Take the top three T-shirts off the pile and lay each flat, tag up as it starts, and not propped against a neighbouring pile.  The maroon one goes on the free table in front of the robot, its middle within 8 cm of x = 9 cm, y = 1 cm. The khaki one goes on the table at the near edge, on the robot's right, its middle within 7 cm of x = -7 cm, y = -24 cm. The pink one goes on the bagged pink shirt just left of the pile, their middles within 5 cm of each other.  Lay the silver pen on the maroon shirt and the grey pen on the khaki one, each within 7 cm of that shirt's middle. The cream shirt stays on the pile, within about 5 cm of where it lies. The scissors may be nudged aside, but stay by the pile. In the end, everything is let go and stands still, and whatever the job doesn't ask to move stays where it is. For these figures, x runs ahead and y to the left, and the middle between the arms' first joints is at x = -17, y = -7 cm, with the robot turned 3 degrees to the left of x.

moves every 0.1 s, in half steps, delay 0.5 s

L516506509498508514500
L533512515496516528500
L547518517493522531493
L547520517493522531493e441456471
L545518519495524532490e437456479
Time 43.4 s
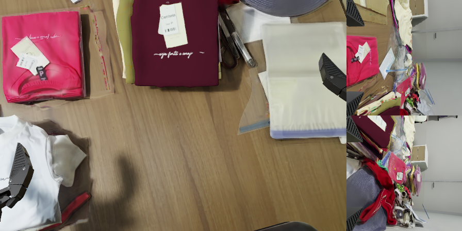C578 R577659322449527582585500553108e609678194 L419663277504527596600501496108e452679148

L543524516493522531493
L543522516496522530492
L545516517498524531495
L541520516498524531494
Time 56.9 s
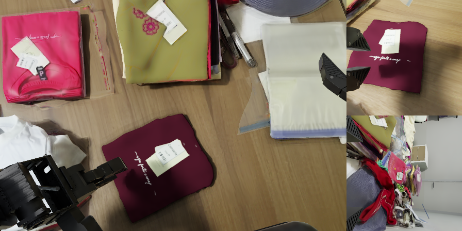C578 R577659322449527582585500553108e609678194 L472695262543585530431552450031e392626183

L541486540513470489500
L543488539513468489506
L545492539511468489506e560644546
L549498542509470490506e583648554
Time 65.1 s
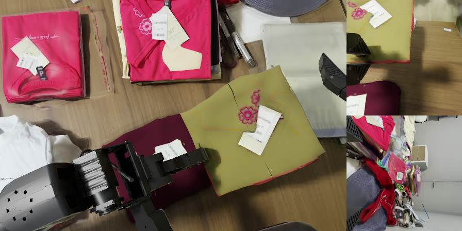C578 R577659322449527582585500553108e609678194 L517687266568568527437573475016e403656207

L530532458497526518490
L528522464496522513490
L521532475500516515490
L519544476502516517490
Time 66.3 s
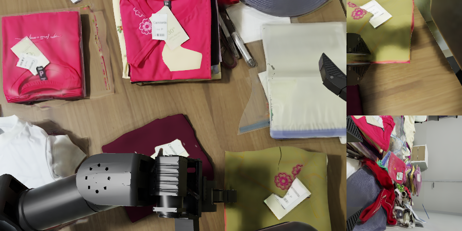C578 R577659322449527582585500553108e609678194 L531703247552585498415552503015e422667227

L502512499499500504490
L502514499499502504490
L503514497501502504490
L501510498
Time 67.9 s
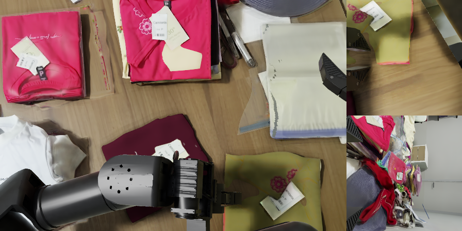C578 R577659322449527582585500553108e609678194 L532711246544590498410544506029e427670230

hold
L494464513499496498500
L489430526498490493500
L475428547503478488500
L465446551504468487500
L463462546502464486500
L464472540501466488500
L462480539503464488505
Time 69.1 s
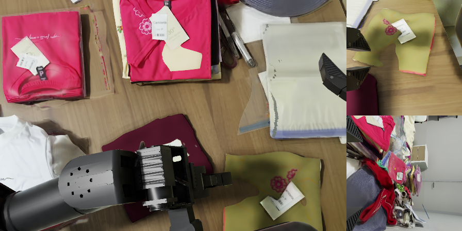C578 R577659322449527582585500553108e609678194 L525697256553585509417553485029e418665224

L463492536507464489500
L464494534507464491500
L466492534506466493500
L470494535504466493505
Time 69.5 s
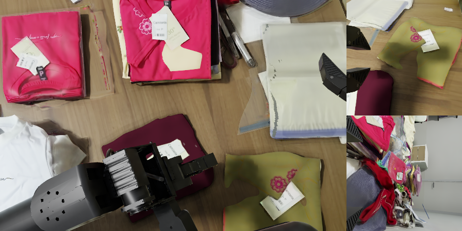C578 R577659322449527582585500553108e609678194 L518693265555579526428561466034e411663214

L471496538507464491505e515526469
L473498538506464493505e524536473
L478500535504464493500
L479502540506464493500
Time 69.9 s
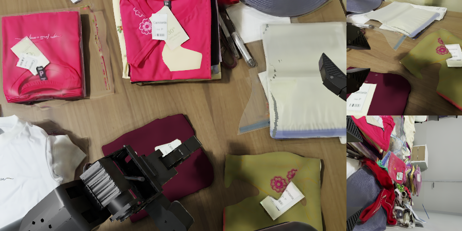C578 R577659322449527582585500553108e609678194 L510691273551574544443567453035e407663204

L483508539504466495500
L488516544501464496500
L491518547501464498500
L498524545499468498500
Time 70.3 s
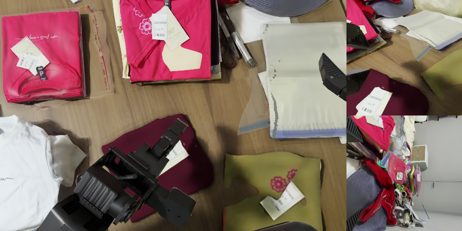C578 R577659322449527582585500553108e609678194 L503690283540569560460572444040e410668200

L501524540499472498500e571542520
L501520534498476499500e564534516
L502516517498488499500
L500512515498490499500
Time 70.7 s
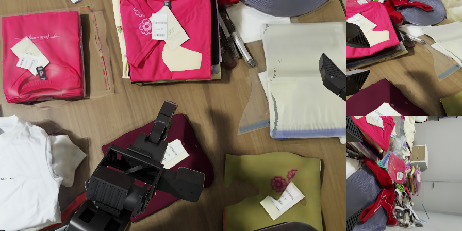C578 R577659322449527582585500553108e609678194 L499690293524565572478576439040e420677202

L498510516500488500500
L502510517500488500500
L500510515498490499500
L501508511498492499500
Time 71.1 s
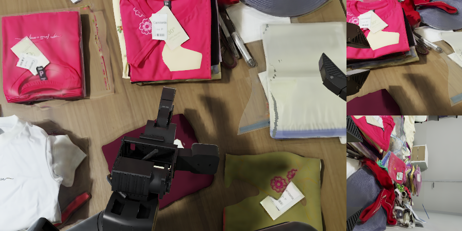C578 R577659322449527582585500553108e609678194 L499694301511565575490576436040e433684206

L497504512500492500500
L499504512500492500500
L499504512500492500500
L500504508
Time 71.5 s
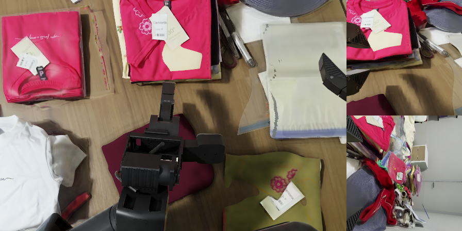C578 R577659322449527582585500553108e609678194 L499695304505565576495576435040e438686208

L499502504
hold
hold
hold
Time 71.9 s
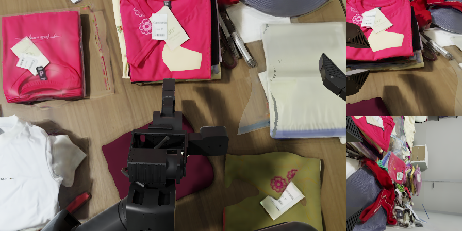C578 R577659322449527582585500553108e609678194 L499696306501566576499576434040e442687210

L498496514487500501500
L498492529475500499500
L493496542482498499500
L494516538487498501500
L496526522493500502500
L496520515
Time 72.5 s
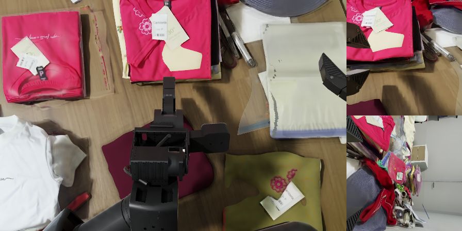C578 R577659322449527582585500553108e609678194 L499697307500568574499574432040e444687211

L496512505500500500460
L496508499498498499460
L496504499500498500468
L496504499499500502472e493496504
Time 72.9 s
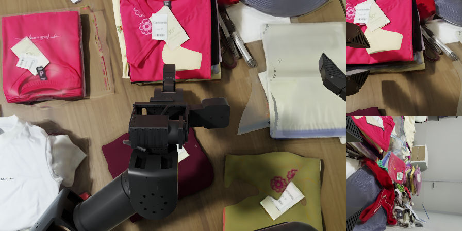C578 R577659322449527582585500553108e609678194 L499699313501576565500565424040e447685220

L498504499499500502473e493496504
L498504499499500502473
L497482495504500499490
L496458491510500501490
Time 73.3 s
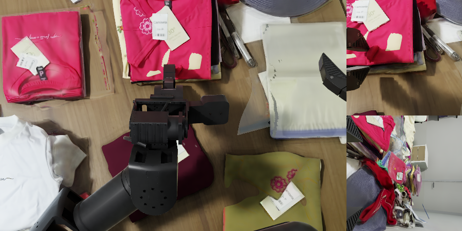C578 R577659322449527582585500553108e609678194 L499701315501576565500565424028e447685220

L499444487513500499490
L506444487513500497490
L503442488515500500490
L503442488515502500490
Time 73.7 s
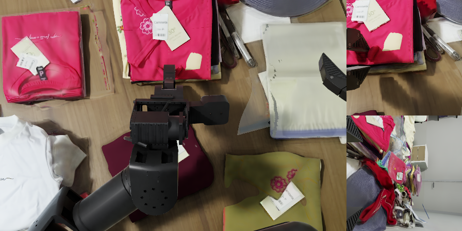C578 R577659322449527582585500553108e609678194 L499700314500576565499565424028e446685221

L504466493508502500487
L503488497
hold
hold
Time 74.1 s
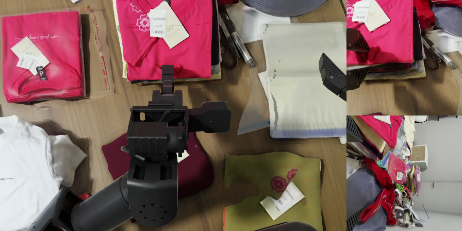C578 R577659322449527582585500553108e609678194 L498691312500571571500571429020e445685220

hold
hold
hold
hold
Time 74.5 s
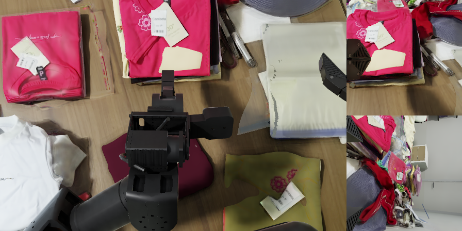C578 R577659322449527582585500553108e609678194 L498685311500567574500574433000e445684220

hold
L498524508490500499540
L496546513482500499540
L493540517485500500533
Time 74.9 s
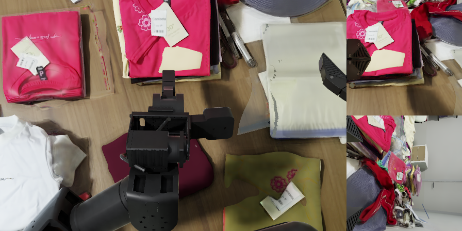C578 R577659322449527582585500553108e609678194 L499685311500567574500574433000e445684221

L496532513491500502515
L496528513494498500505
L499526510
L499520510496500499500
L500518506
L498514506
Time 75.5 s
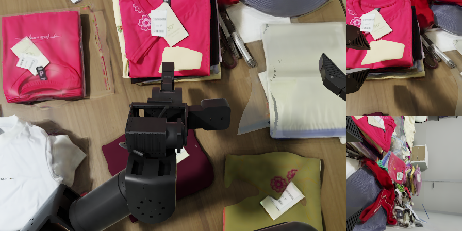C578 R577659322449527582585500553108e609678194 L498692313501574567499567426037e445684222

L501510502e491492510
L501512502e491492512
L498510506
L498512506
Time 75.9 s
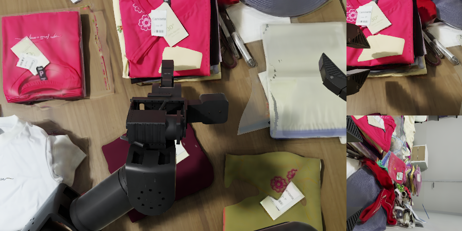C578 R577659322449527582585500553108e609678194 L498697315501576565500565424039e445683222

L499512504
L498510501
L501506498
L499504498
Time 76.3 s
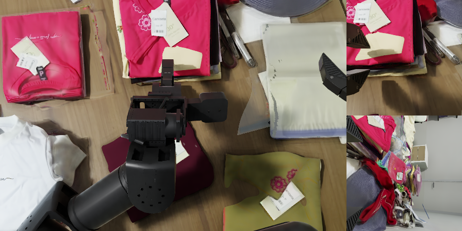C578 R577659322449527582585500553108e609678194 L498699316501576565500565424039e444683223

L501504498
L501504498
hold
hold
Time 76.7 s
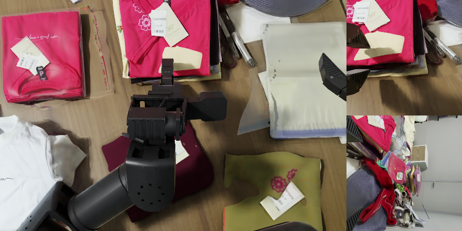C578 R577659322449527582585500553108e609678194 L498700316501576565500565424039e444683223

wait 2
L500500500498500501494
L500498500498500501494
L500496500500500500461
L500498500500500500463
L500498500500500500471
L498500499500500500473
L498500499500500500473
L498500499500500500473
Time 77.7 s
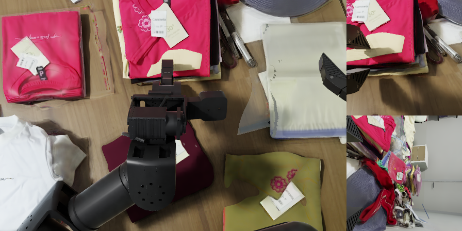C578 R577659322449527582585500553108e609678194 L498700316500577564499564423033e444683223

hold
hold
hold
hold
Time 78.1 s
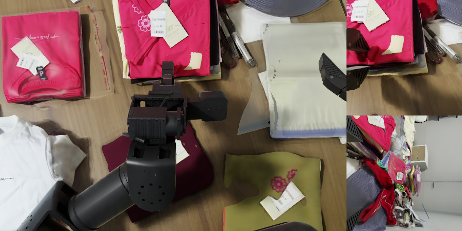C578 R577659322449527582585500553108e609678194 L498700316501577564499564423028e444683223

hold
L499478496506500500490
L500456492510500501490
L505444489513500499490
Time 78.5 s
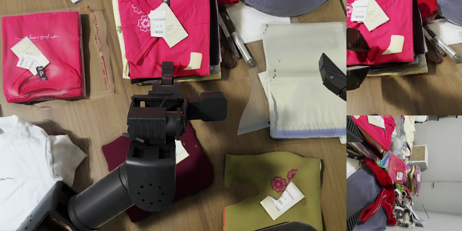C578 R577659322449527582585500553108e609678194 L498700316501577564499564423028e444683223

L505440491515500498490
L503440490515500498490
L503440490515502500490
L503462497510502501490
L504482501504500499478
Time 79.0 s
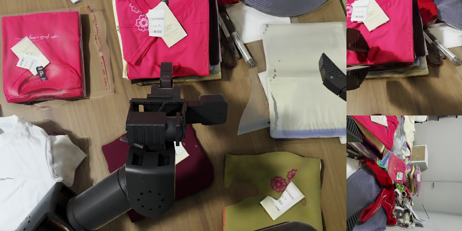C578 R577659322449527582585500553108e609678194 L498695315500574567499567426028e443682223

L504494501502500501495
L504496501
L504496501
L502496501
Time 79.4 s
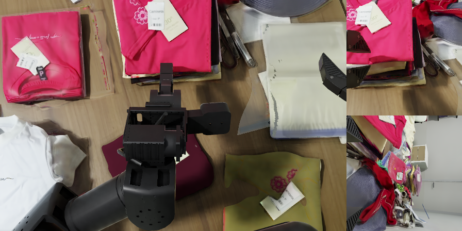C578 R577659322449527582585500553108e609678194 L498685312500568574500574432013e442682223

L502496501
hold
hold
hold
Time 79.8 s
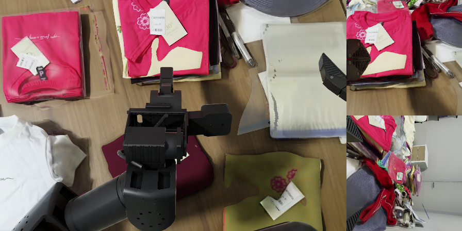C578 R577659322449527582585500553108e609678194 L498684312500567574500574433000e442682223

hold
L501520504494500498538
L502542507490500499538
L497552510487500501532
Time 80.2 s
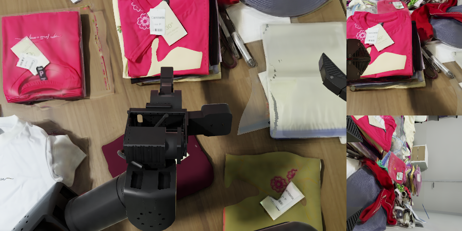C578 R577659322449527582585500553108e609678194 L498684312500567575500575433000e442682223

L498554508487500501514
L496532505494498500500
L498530506494498500500
L500532508
L498530508
L498524506
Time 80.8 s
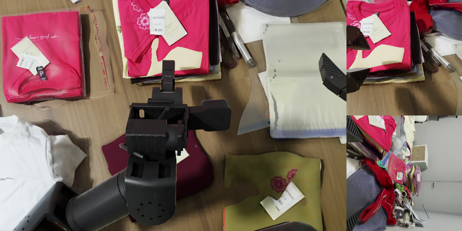C578 R577659322449527582585500553108e609678194 L499691314501571570499570429035e443682223

L499522504
L499518498500500500500
L498514491504500499500e487502486
L497512487508500500500e483504479
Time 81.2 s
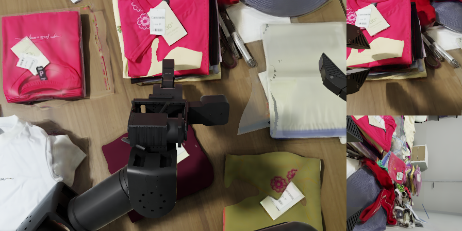C578 R577659322449527582585500553108e609678194 L498697316500573568499568427037e443683223

L498512483508500500500
L499512487
L499512489506500500500
L499508489510500501500
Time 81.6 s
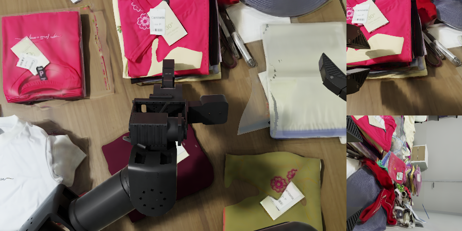C578 R577659322449527582585500553108e609678194 L498699317500572569500569428037e443683221

L499512487
L498508493
L497504497
L497506497
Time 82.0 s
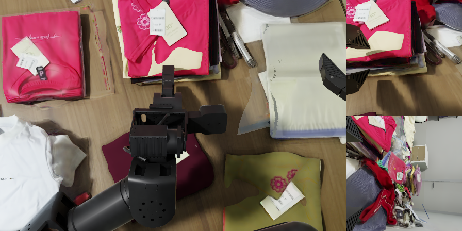C578 R577659322449527582585500553108e609678194 L498700315501568573499573432037e441684218

L497506497
L497506497
hold
hold
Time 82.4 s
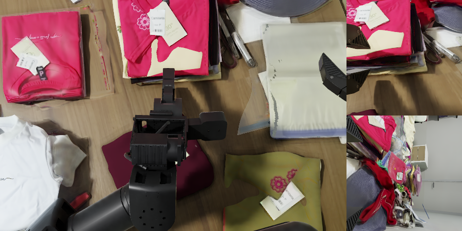C578 R577659322449527582585500553108e609678194 L499701314501565576499576435037e441685215

hold
hold
hold
L497496503502500499491
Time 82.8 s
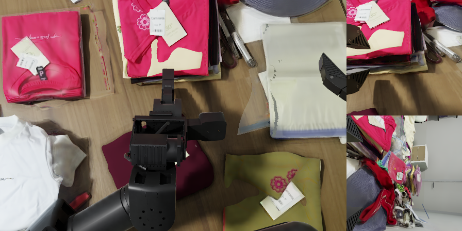C578 R577659322449527582585500553108e609678194 L498701313500565576499576435037e441685215

L494492507506500500491
L494490507508500500486
L495492505508500500490
L497496503504500501472
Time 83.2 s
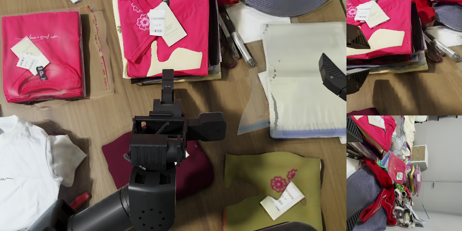C578 R577659322449527582585500553108e609678194 L498702313500566576499576434037e440685215

L498500501500500500476
L500500500500500500484
L500500500500500500485
L499498502500500500485
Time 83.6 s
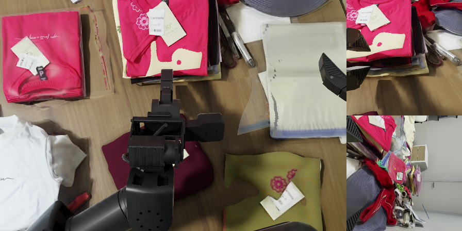C578 R577659322449527582585500553108e609678194 L498700314501562578499578438026e440685214

hold
hold
hold
hold
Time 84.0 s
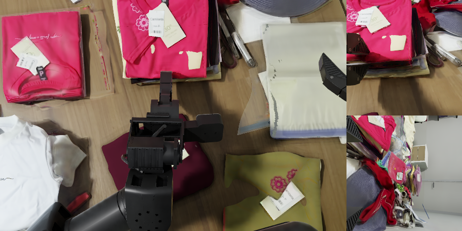C578 R577659322449527582585500553108e609678194 L497700314501562579499579438016e439685213

hold
L499490496504500501490
L501482490506500500490
L502480484508500500490
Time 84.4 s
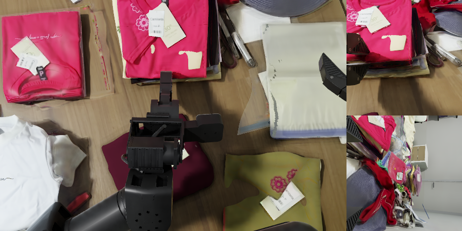C578 R577659322449527582585500553108e609678194 L497700314501562579499579438016e439685213

L503482482508500500490
L503490488
L502496494
hold
hold
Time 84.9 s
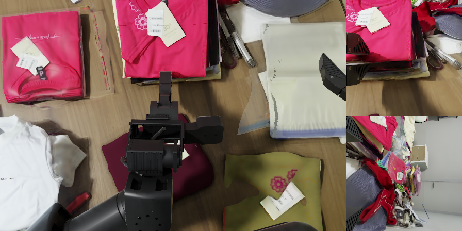C578 R577659322449527582585500553108e609678194 L497698314501559581499581441016e439685213

hold
hold
hold
hold
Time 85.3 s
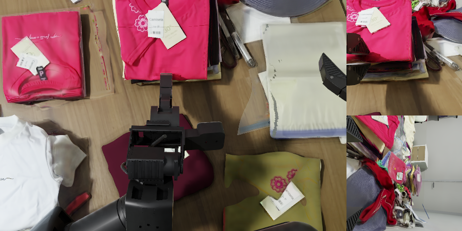C578 R577659322449527582585500553108e609678194 L497696312501557582499582443016e438685211

L494468498
L489436495504500499490
L464426503502500499490
L444442501494500500490
L428462505491496502490
L426478505490496499490e457478497
L434492500490496499490
L432494500494490500490
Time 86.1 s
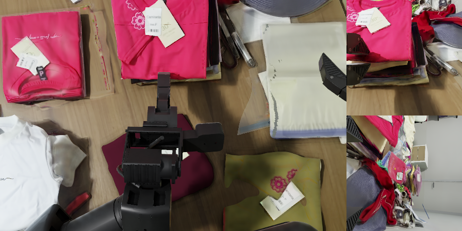C578 R577659322449527582585500553108e609678194 L495689310501557582499582443016e436684213

L430502497492488500490
L428504497492486500490
L426502496494484500490
L427506494496484499490
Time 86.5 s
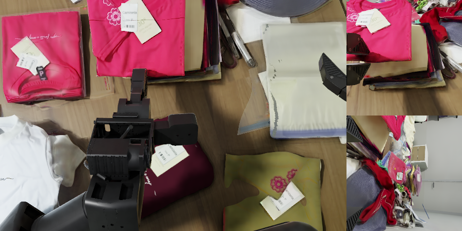C578 R577659322449527582585500553108e609678194 L482684310500564577500577436015e428679214

L426508496496484499490
L429508495496484499490
L426510496496482499490
L429512495496482501490
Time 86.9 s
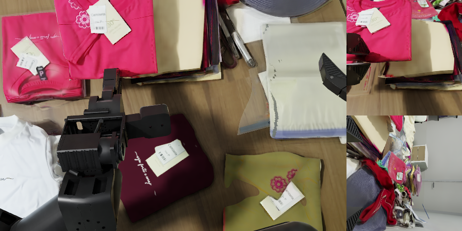C578 R577659322449527582585500553108e609678194 L468684310493568573506573432015e421675211

L429516495494482500490
L429522495490482497490
L433522496492482498490
L446534500488486497490
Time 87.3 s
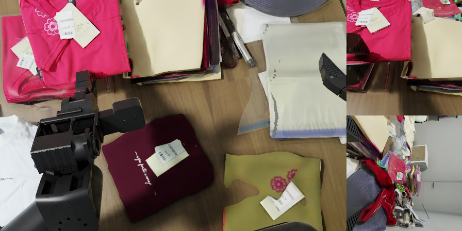C578 R577659322449527582585500553108e609678194 L454686308486570570514571431015e416673207

L461546500487490494490
L466542501489490495490
L479526500492494498490e492490506
L491524502493496496490e493490511
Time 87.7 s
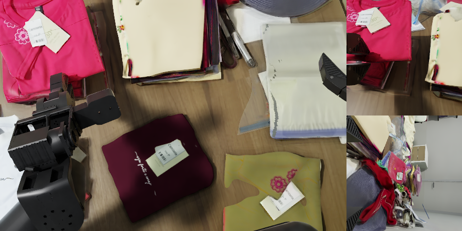C578 R577659322449527582585500553108e609678194 L440689307478574564523568430015e413670204

L495522505492498498490
L496522505492500498490
L501518504
L499512504497498497490
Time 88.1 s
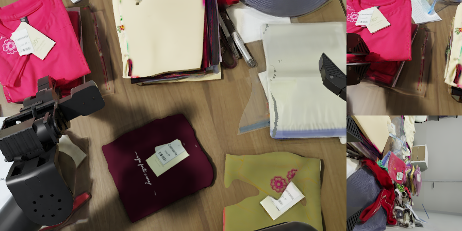C578 R577659322449527582585500553108e609678194 L433697307476579556531561427015e413670203

L499514502
L499512504496500499490
L499510504496500499490e493492509
L501512502e493490509
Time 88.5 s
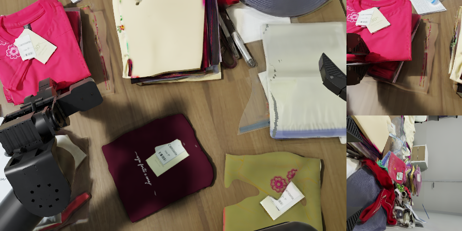C578 R577659322449527582585500553108e609678194 L432702307477582552532557424015e412669205

L497504503
L498502501498500499515
L497498503498500499515
L498498501500500500513
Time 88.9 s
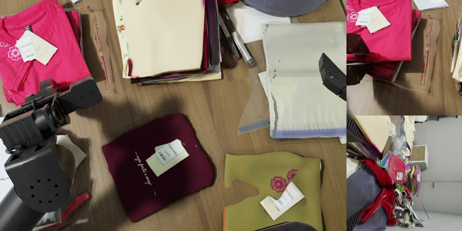C578 R577659322449527582585500553108e609678194 L432705307478584550533554423015e413669205

L500500500500500500506
hold
hold
hold
